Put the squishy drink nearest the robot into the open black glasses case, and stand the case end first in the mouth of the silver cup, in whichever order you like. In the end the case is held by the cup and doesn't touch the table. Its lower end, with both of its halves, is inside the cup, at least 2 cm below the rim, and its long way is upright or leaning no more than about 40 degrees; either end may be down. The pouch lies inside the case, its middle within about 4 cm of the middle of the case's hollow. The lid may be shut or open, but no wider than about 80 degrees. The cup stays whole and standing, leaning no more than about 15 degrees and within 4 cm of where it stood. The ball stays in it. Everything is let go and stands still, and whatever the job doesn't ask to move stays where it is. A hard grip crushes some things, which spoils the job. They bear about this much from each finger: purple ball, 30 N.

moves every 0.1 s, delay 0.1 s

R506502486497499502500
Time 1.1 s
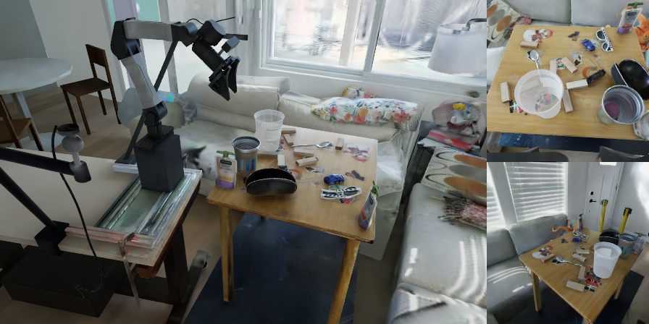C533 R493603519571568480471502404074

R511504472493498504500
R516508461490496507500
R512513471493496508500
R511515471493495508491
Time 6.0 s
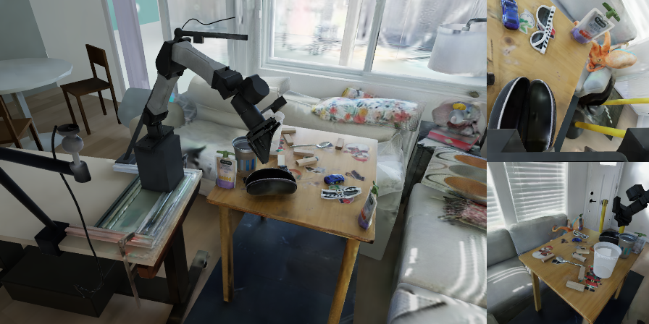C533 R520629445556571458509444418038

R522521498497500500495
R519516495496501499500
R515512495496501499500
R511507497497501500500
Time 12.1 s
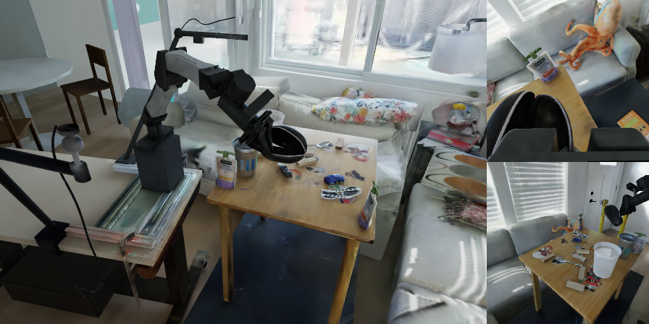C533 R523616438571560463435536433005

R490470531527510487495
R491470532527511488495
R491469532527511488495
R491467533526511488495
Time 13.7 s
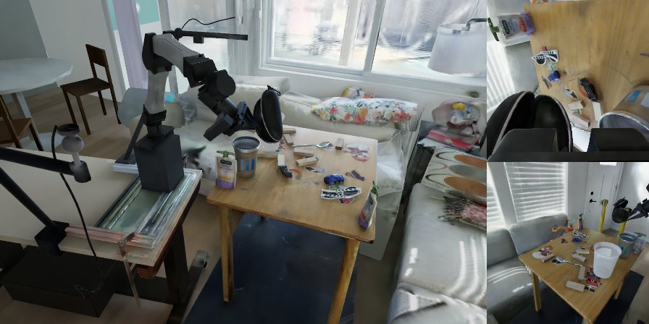C533 R513611472571570500433567532005

R487473528527514497495
R487473527527514498495
R488474526527514498495
R488476526526514498495
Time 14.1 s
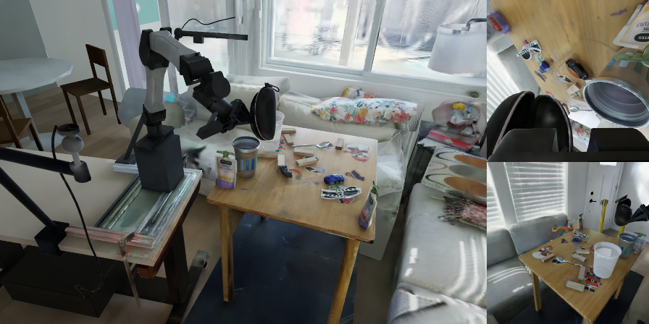C533 R509610481570571510439552559005

R488477526526513499495
R491477519519510498495
R492478517517509498495
R491479517517509499495
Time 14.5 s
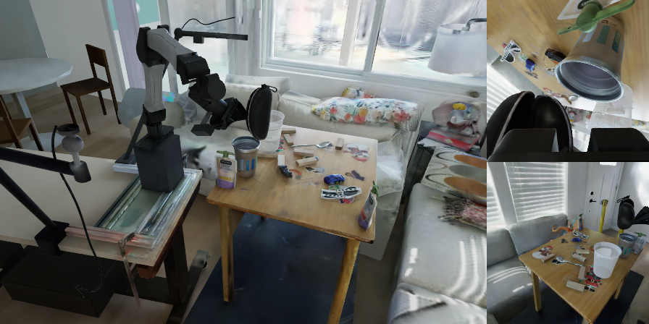C533 R507609486569570517444537574005

R490480518517509499495
R493480513512507498495
R494480512510506498495
R493481512510505498495
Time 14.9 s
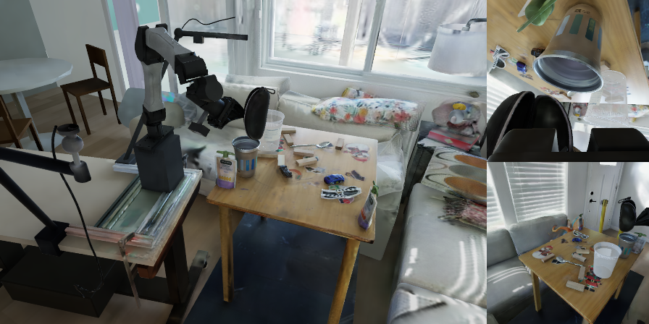C533 R505609490569569521449525582005

R492482514511505499495
R492482514511505498495
R492482514511506498495
R494481512508505498495
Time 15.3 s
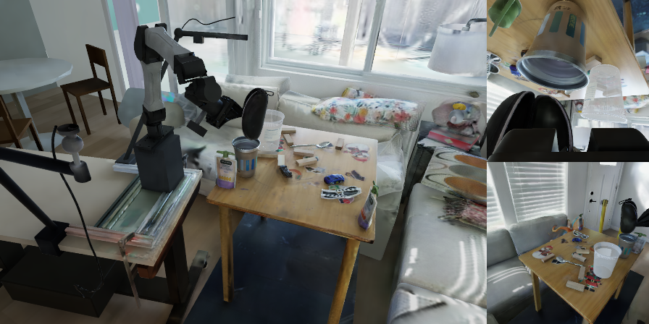C533 R504609492568569525452516586005

R495481508505503497495
R497481507503502497495
R496483507502501497495
R496483506502501497495
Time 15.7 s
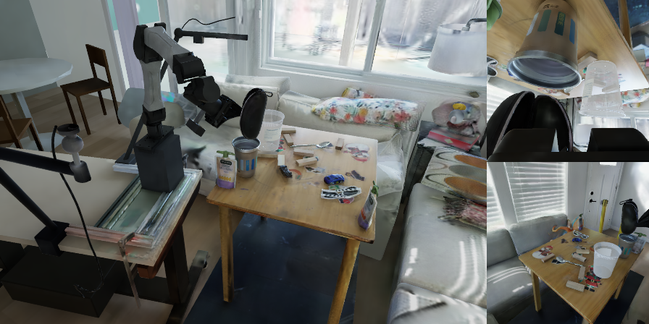C533 R504609493568568526455512588005

R496483506502501497495
R498485505501501497495
R498490503
R499497501
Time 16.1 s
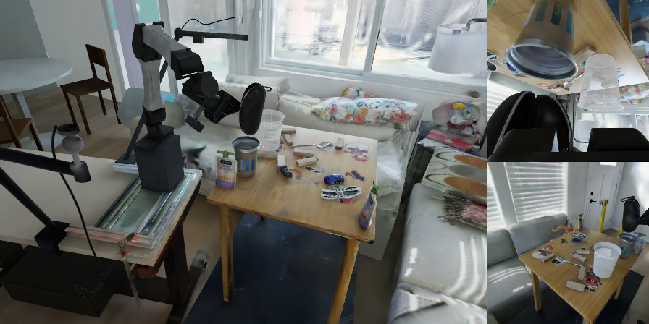C533 R503605495570566526455512589005

hold
R499503499
R500502499
R500502499
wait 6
R499515494504501504495
R498526491507502506495
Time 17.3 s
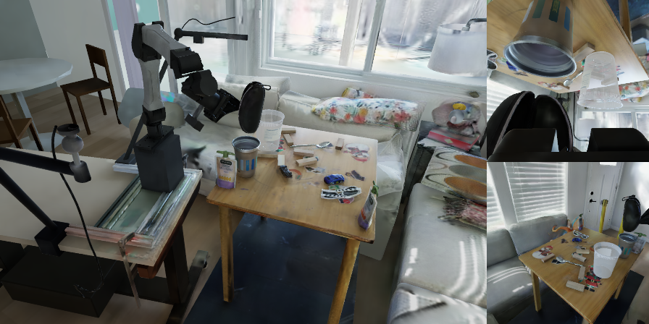C533 R503604495570566527456511589005

R499528490507502506495
R501531492508501507495
R501530495508500507495
R502528495507500506495
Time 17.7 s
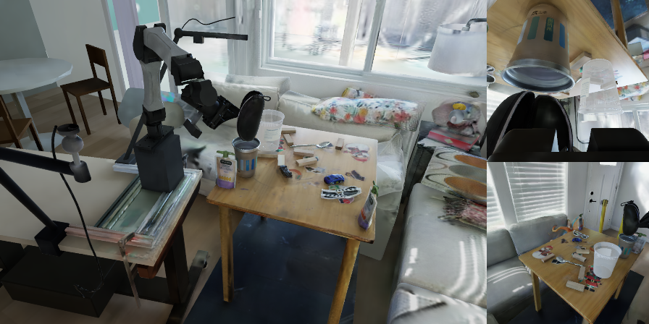C533 R502611493567568530457503590005

R502525494506500505495
R502521495505500504495
R501518496504500503495
R502516496503500503495
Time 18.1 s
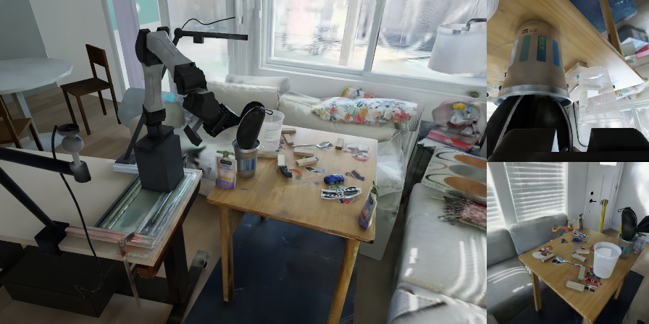C533 R502617492564569534458495591005

R501515496503500503495
R501517496504500503495
R501517496504500503495
R501515497503500503495
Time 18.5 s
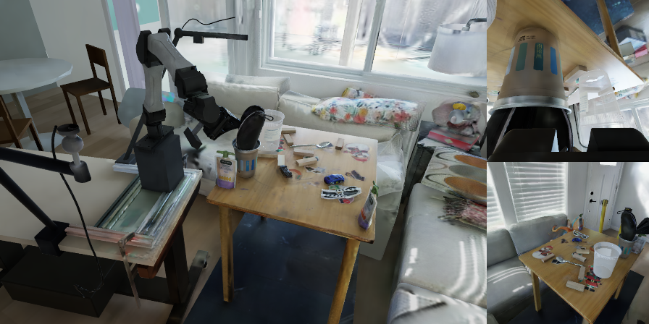C533 R502619491563569535458492591005

R501513497502500503495
R501512497502500503495
R501512498
R501512497
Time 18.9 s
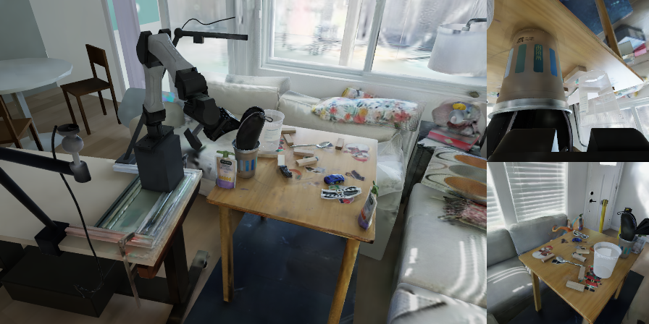C533 R502620491563569536458491591005

R501511497
R500510497
R500506497
R500501498
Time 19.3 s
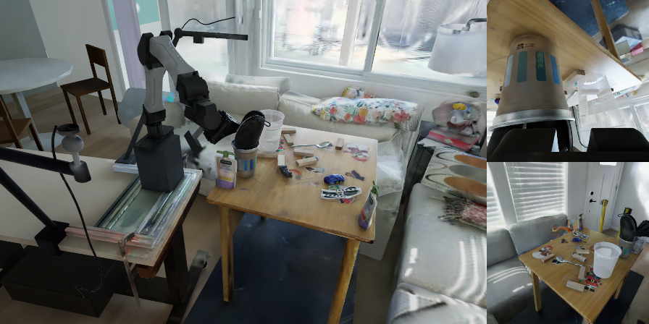C533 R502623491562569538459487590005

R501498498
R501497498
R501497498
R501497498
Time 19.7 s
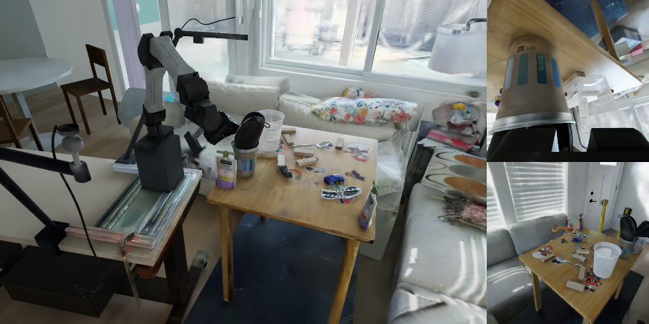C533 R502623491561569538459488590005

R501498499
R501497500
R501497500
R501497500
R501497500
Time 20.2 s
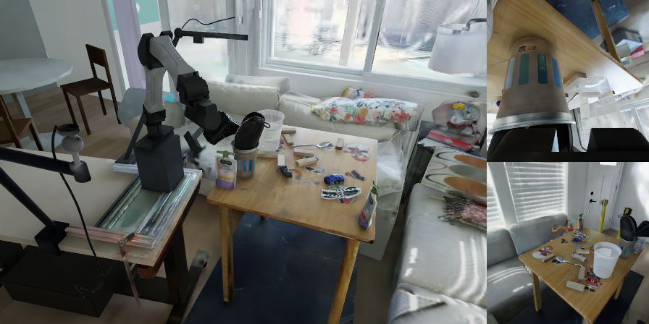C533 R502623490561570537459488591005

R501497501
R501498501
R500498501
R500498501
R500498501
R500498501
R500498501
R500498501
R500498501500500499515
R500499501500500499515
R500499501500500499514
hold
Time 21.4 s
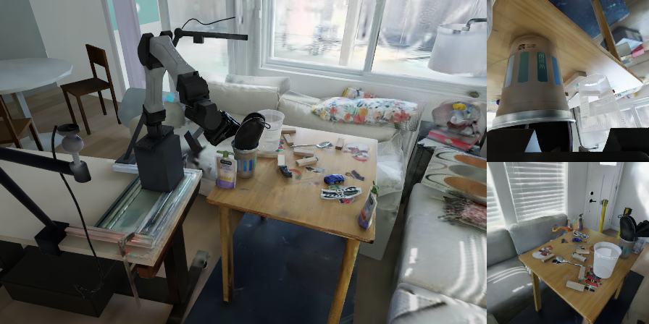C533 R502623491562570537459488590021

hold
hold
hold
R486495495495499498500
R474490489491498497500
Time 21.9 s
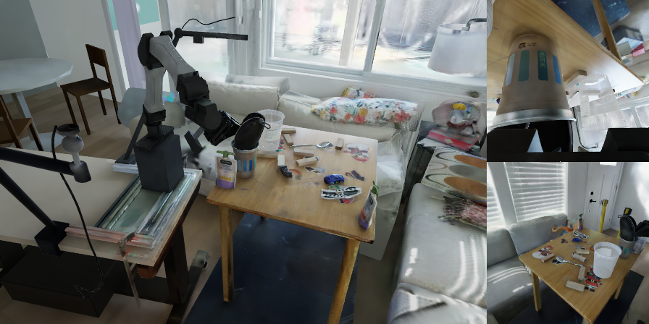C533 R502622490562569536458490590020

R475490490492498497500
R475492494487494496500
R477495498482490495500
R477498499479488495500
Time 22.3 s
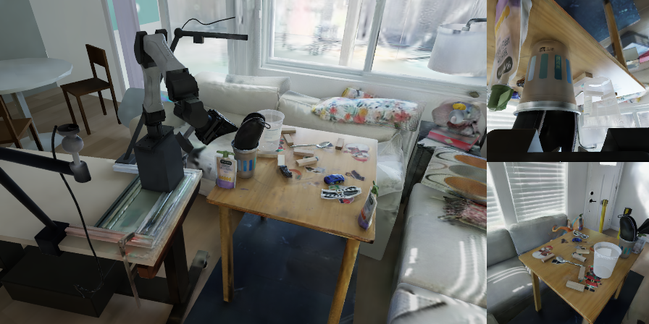C533 R494618485566569530456504590020

R479501499477487496500
R484506500475486497500
R486509500475485497500
R488511500475485498500
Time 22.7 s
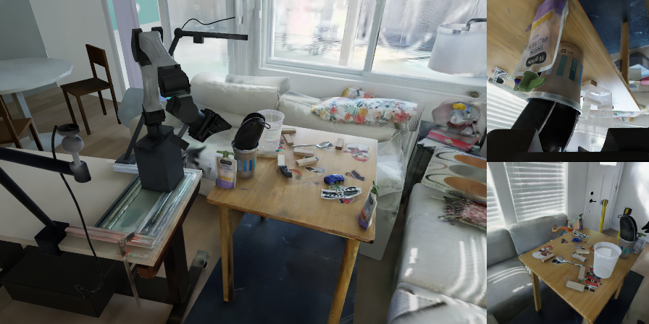C533 R490617484568570522448525581020

R489511499475486499500
R490511499475486500505
R490511498476486500505
R490511497476486500505
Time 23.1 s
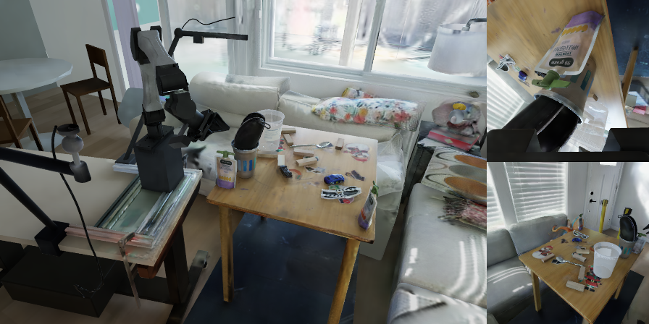C533 R489618482569571514439547563023

R489512497476487500500
R488511497476487501500
R488510496476487501500
R488510495475486501500
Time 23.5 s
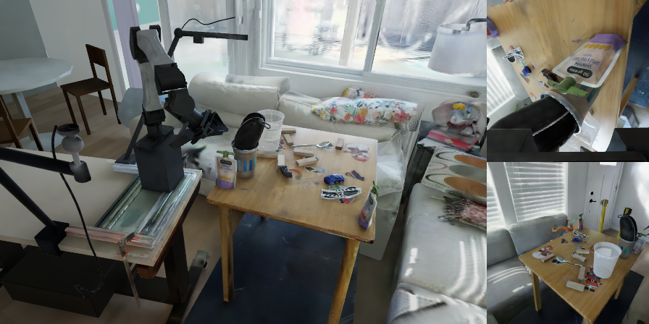C533 R487620480571570505433565537025

R488510495475487501500
R487510495475487501505
R487509495476487501505
R487508494476487501500
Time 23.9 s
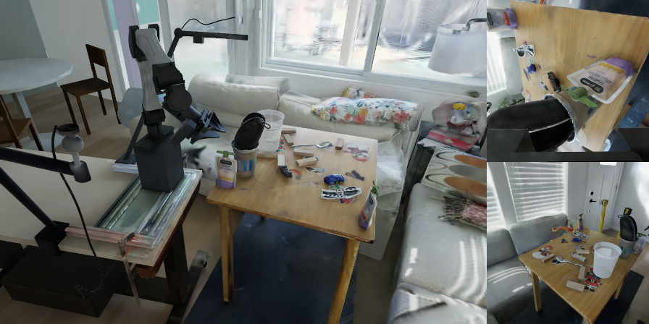C533 R485621478573568496433573510030

R487508494476487501500
R487507495476487501500
R487507495476487500500
R487507495476486500500
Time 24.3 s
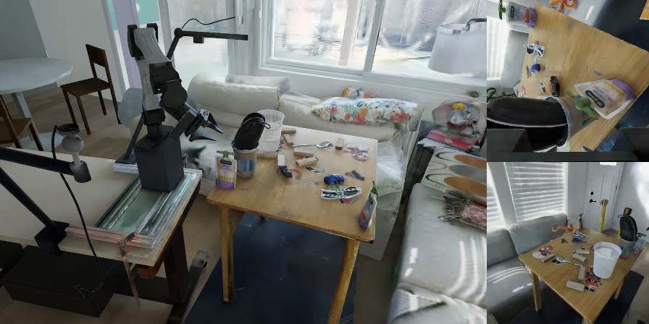C533 R483621475576565490435574485030

R487507496476486500500
R489506498477485500500
R490506499477485500500
R491505499477484500500
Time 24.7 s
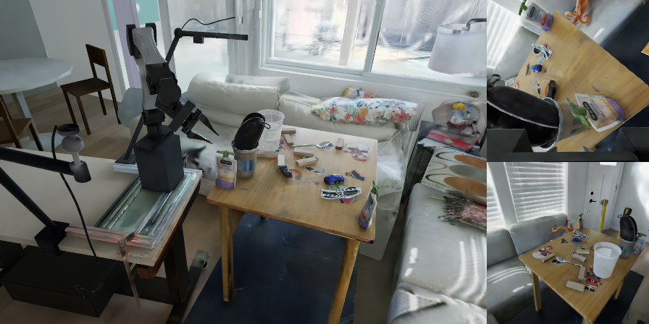C533 R480622472579560484440568458030

R491506500477485500500
R491506500477485499500
R492506501477485500500
R492506501477484500505
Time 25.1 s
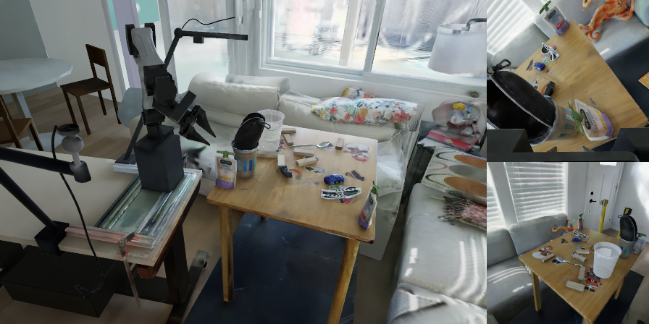C533 R478622470582554481449555434030

R493506500477484500505
R493506500476485500500
R493506501476485500500
R494505502477485500500
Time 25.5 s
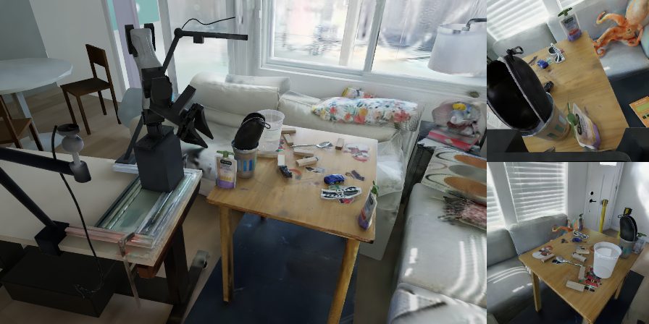C533 R476623468586547481462533414035

R494505501476485500500
R495505501476486500500
R495505503476486500500
R497504504484490500500
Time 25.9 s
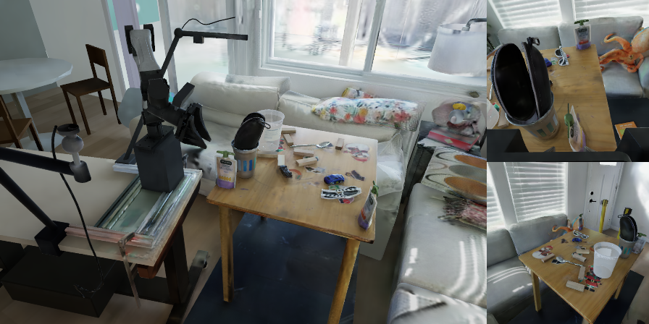C533 R475623467589541481474513404035

R498504504491494500500
R498504504496497500500
R498504504
R498504504
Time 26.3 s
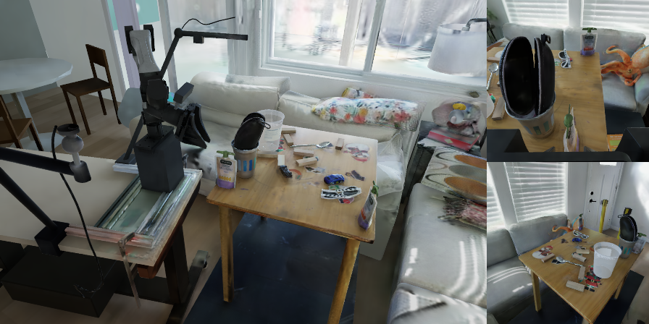C533 R475623467590539483480502402035

R498504504
R498504503
R499502502
hold
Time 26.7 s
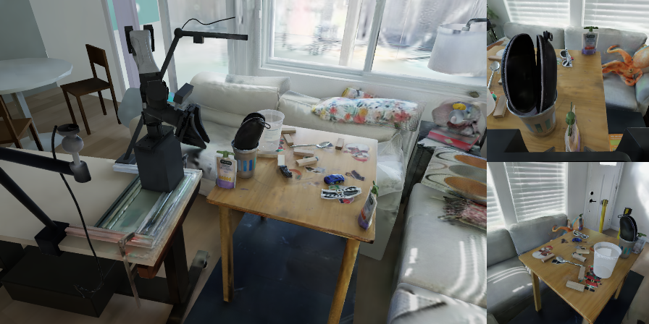C533 R474624468590539483481502402035

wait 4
R508505498501500500491
R515508497501501500491
R519512497
R518520499506502502500
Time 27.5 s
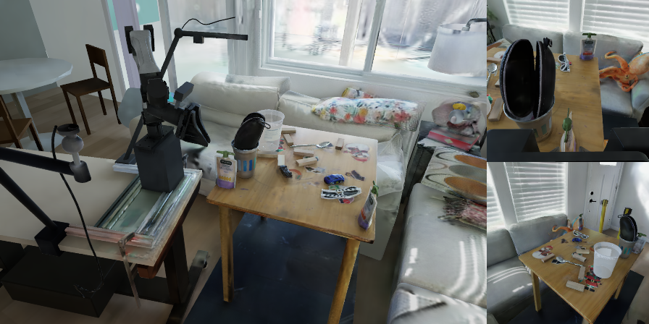C533 R477622467592536482482497402025

R514524498507503503500
R511522497507504504500
R509520498506504504500
R509518497506504503500
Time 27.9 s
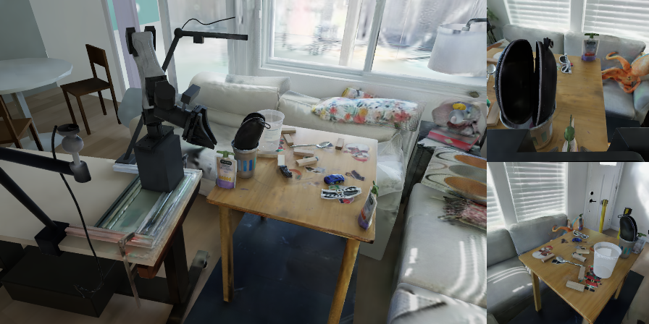C533 R481625467591537482481498402027

R510517496505503502500
R510518497506503503500
R508518498506503503500
R506515498505503503500
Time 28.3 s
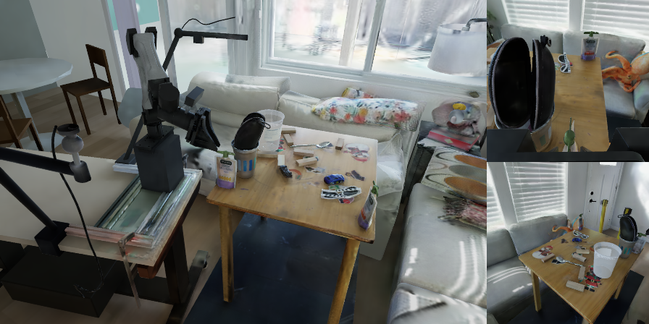C533 R483626466591537482481499402027

R504512497504503502500
R503512498504502502500
R503512499504502502500
R503513499505502503500
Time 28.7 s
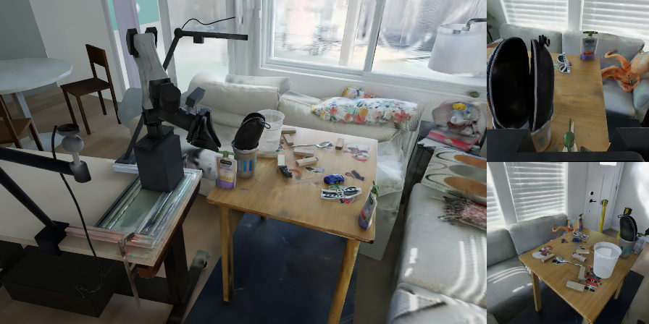C533 R484627466591537481480499402027

R502510499504502502500
R501505499
hold
hold
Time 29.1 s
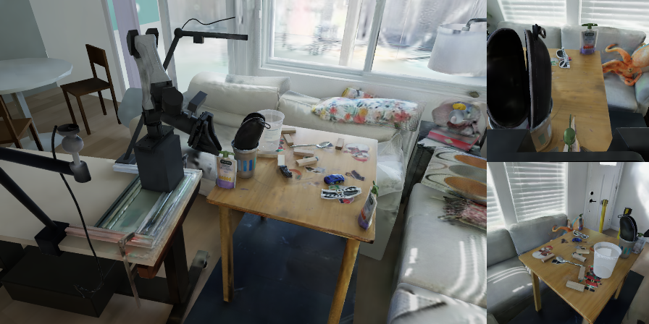C533 R484630466590539481478502402027

hold
hold
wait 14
R501499499500499500473
R501499499500499500473
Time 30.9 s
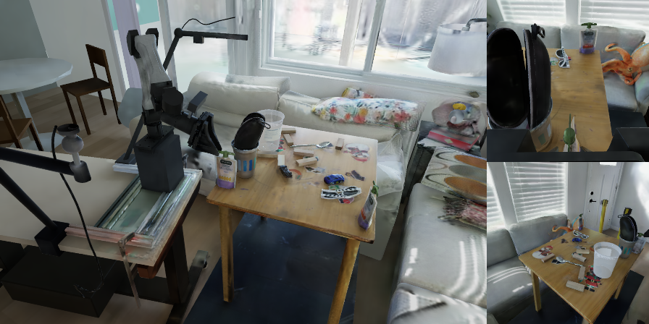C533 R484630466590540480478502403019

R501498499499499500488
R500498500
R500498500
R500498500
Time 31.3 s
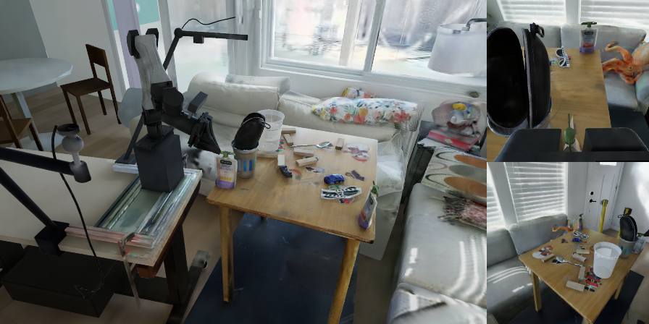C533 R484630466590540481478503403000

R500480501495500497499
R499463502491500495499
R494443506490501494499
R490427510488502494499
R484423516495504497499
R479427521502506500499
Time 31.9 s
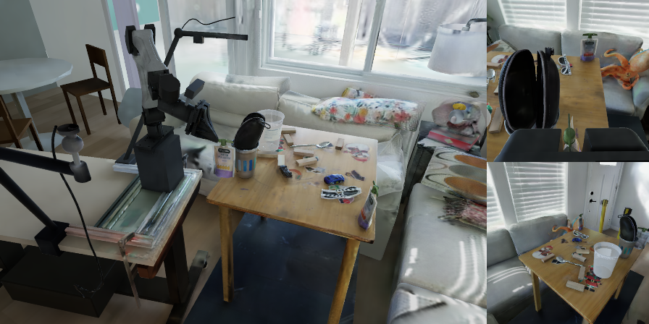C533 R482618470590538480478500402000

R481433526505505502499
R484437528506505502499
R497451519504503501499
R507465511501502499499
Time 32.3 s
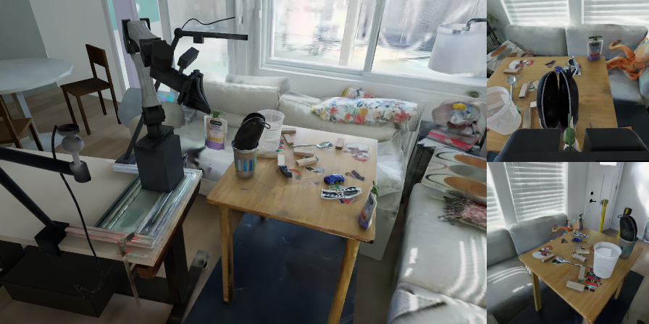C533 R477597480587545483476510403000

R512479506502502499499
R510489505504502500499
R508493502505503501499
R507494501504503501499
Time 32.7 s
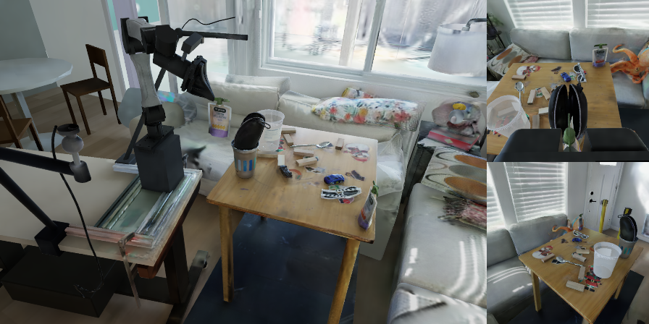C533 R481592483588545485478511403000

R506494501504502500499
R506493501503502500499
R506493501503502500499
R506494501503502500499
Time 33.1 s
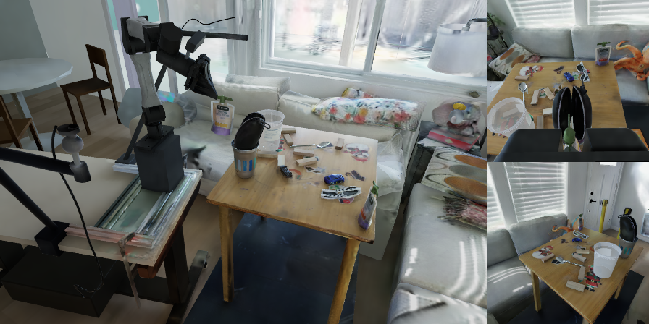C533 R483591484588546487478514403000

R503495500502502500499
R501497499501503500499
R500498499
R499498498
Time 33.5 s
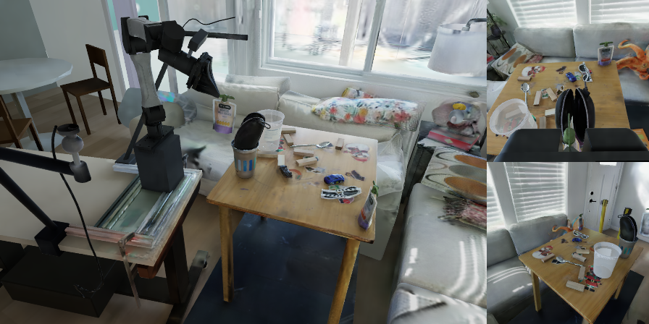C533 R484590484588547488479515404000

R499497498
R499497498
R499497499
R500497499
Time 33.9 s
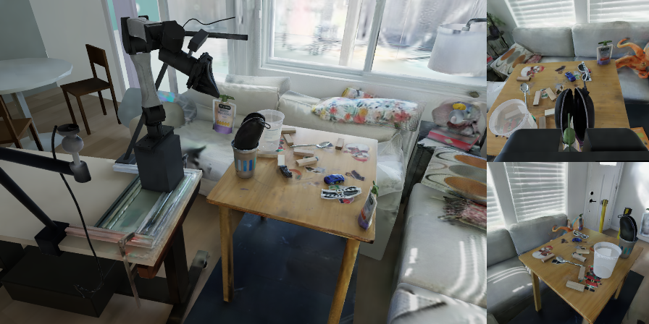C533 R484590484587547487477516404000

R500497499
R500497500
R500497500
R500497500
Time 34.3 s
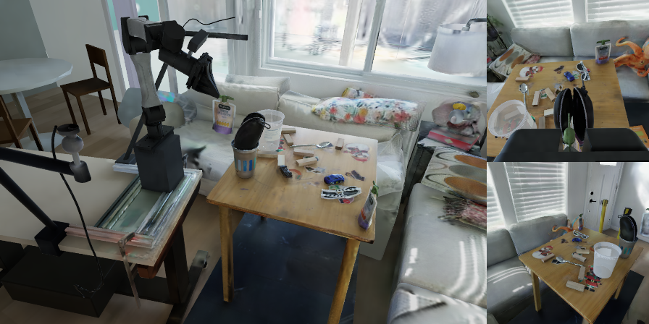C533 R484590484587547486476516404000

R500497501
R500497501
R500498501
R500498501
R500498501
R499498501
R499498501
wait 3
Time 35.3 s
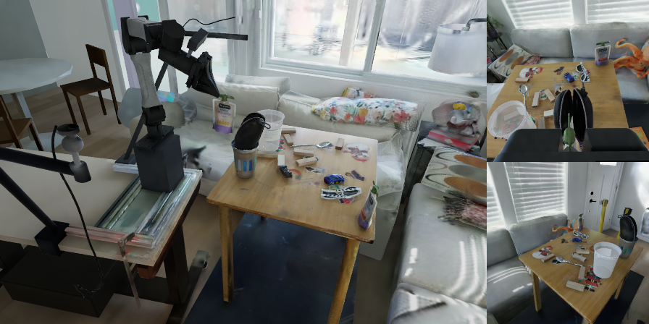C533 R484590484587547486476516404000

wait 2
R514506497
R528511493
R526513493
R526525490505502503499
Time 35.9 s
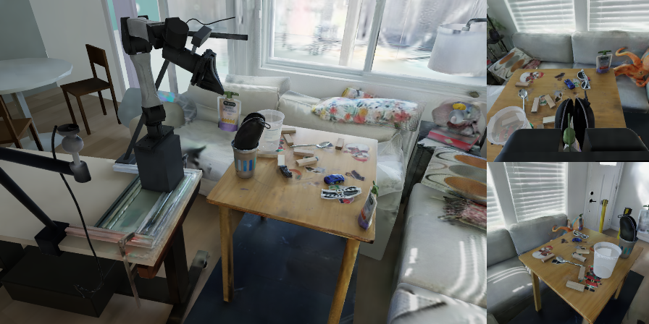C533 R489588484589544486479512403000

R526528488505503503499
R526527487504503503499
R518526492505502504499
R512526493505503505499
